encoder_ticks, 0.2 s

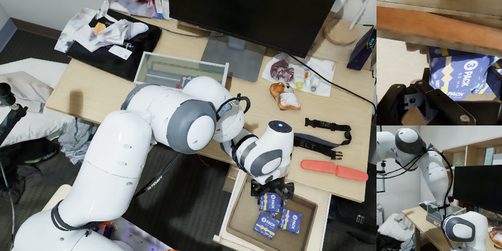R joints -2 61 -32 -107 12 147 134, 391 -381 -36, -39 -24 -89, 27 -95 14, 74. Camera 49 -212 1122, 39 17 -90, 40 -92 0
2027,2745,1683,828,2179,3724,3574,74

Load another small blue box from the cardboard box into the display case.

2027,2745,1683,828,2179,3724,3574,68
